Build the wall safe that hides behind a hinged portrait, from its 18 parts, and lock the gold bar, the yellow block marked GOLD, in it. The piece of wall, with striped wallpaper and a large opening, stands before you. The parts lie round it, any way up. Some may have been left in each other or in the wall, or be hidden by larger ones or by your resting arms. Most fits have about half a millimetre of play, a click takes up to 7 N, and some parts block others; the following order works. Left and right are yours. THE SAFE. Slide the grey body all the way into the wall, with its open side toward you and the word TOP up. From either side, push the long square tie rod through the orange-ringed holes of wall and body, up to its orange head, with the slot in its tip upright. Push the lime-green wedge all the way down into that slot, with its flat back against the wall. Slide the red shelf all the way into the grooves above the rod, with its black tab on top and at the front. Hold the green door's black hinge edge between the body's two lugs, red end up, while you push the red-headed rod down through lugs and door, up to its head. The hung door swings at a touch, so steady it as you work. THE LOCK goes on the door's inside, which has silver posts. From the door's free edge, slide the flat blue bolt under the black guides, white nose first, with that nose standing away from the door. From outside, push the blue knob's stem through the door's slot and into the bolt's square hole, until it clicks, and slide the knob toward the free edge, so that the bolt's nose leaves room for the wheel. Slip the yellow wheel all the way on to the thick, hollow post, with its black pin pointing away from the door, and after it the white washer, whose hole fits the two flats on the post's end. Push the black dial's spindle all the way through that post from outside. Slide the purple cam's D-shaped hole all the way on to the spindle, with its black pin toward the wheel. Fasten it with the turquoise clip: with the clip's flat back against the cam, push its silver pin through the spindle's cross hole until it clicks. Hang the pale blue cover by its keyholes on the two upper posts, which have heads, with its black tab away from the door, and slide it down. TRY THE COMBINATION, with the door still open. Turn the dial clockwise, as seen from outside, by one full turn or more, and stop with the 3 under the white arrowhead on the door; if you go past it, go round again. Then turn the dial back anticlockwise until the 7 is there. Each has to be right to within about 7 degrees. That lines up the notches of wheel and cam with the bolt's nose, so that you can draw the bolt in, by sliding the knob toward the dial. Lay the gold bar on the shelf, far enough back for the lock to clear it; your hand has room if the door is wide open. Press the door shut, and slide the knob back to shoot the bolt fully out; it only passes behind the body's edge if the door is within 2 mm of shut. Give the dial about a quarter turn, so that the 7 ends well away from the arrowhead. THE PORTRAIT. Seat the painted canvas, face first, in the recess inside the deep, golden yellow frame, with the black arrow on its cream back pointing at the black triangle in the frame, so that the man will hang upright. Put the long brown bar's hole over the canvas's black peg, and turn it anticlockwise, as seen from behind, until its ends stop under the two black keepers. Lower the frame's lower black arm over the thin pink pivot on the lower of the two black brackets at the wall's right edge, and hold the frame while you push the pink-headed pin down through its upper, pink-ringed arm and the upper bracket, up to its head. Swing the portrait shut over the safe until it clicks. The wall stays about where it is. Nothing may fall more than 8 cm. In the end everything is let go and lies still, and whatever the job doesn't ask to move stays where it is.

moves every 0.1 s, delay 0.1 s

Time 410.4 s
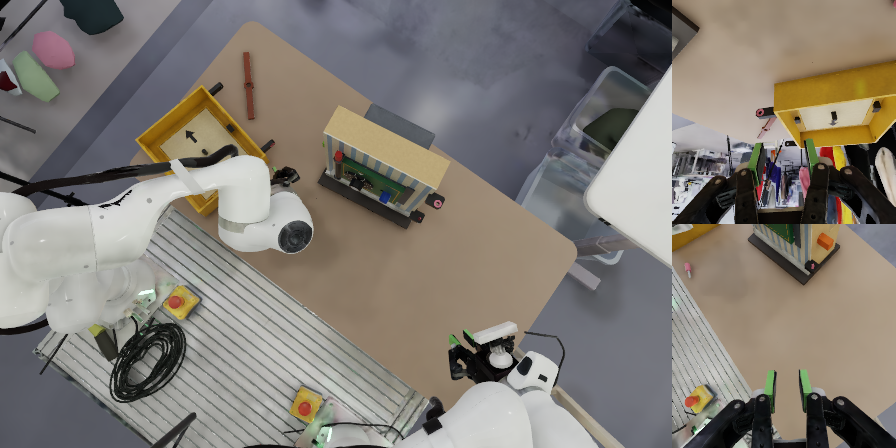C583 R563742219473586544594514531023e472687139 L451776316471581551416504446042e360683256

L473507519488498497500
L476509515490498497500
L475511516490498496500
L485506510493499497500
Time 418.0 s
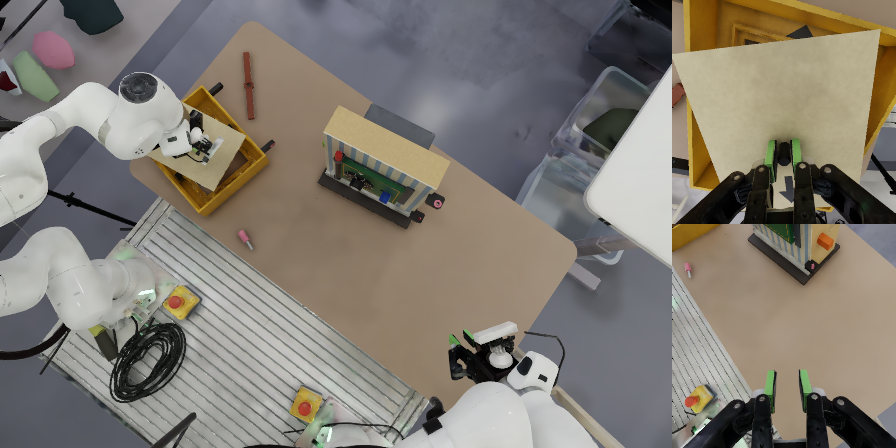C583 R563742219473586544594514531023e472687139 L401791339500600500456500410014e330681253

L502500499500482499490
L502500498500482499490
L501500499500482500490
L501500499500482500490
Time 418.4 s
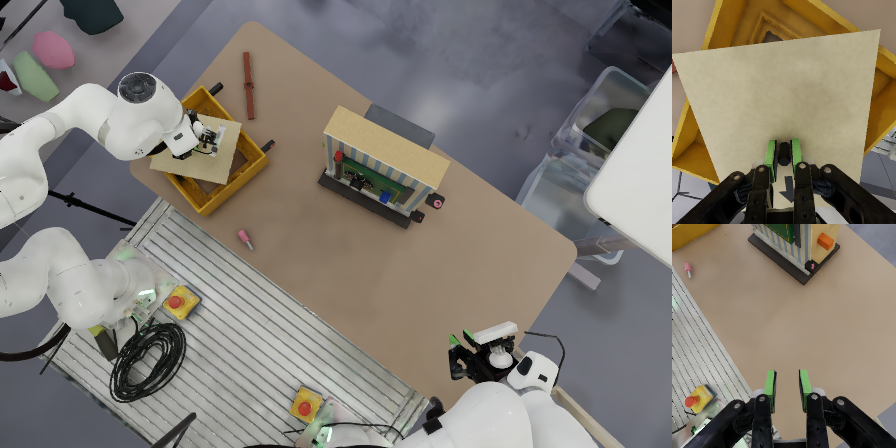C583 R563742219473586544594514531023e472687139 L402790339500600500482500402014e331681252

L501500498500482500490
L501501498500482500490
L502500498500483499490
L502500499500483499490
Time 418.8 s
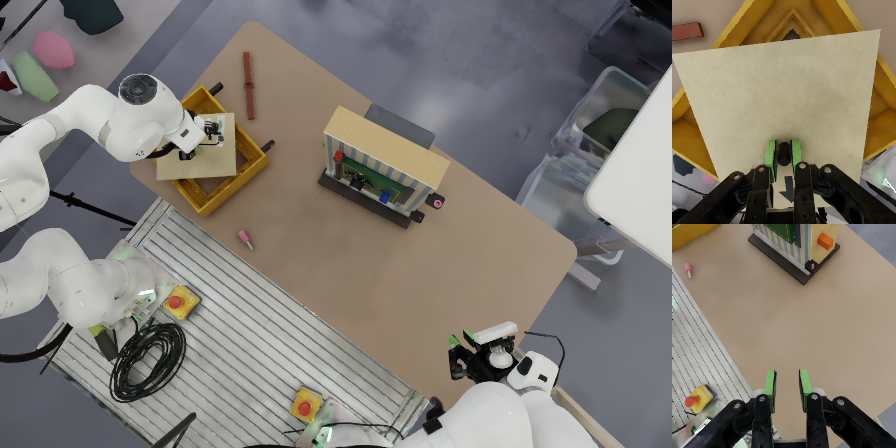C583 R563742219473586544594514531023e472687139 L402790339499600500510501401014e331681251

L501500500500482499490
L502501499500482500490
L502501499500482500490
L502501499500482500490
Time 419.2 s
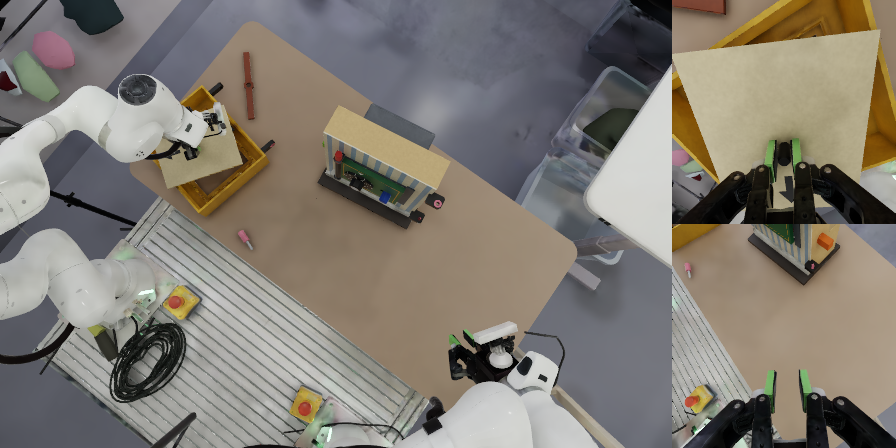C583 R563742219473586544594514531023e472687139 L402790338500600501537501407014e332681251

L501501500499482499490
L502501500499482499490
L502501500500482500490
L502501500500482500490
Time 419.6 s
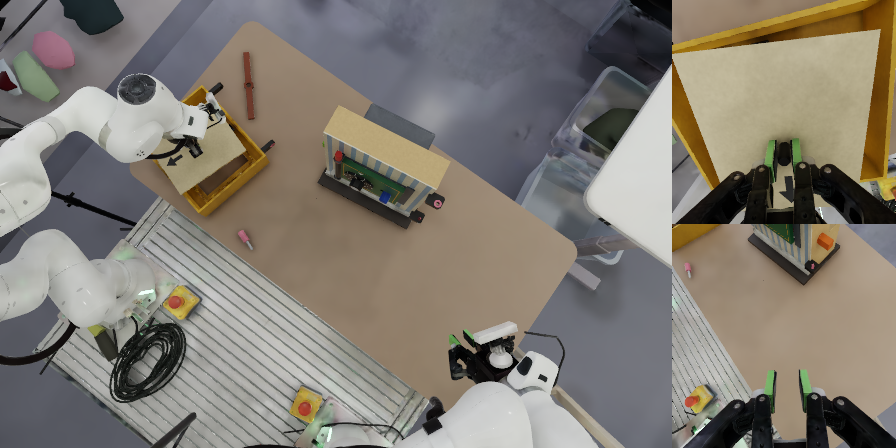C583 R563742219473586544594514531023e472687139 L402790338500600500561500421014e333681250

L502501501500482500490
L501501502500482499490
L502501501500482500490
L502501501500482500490
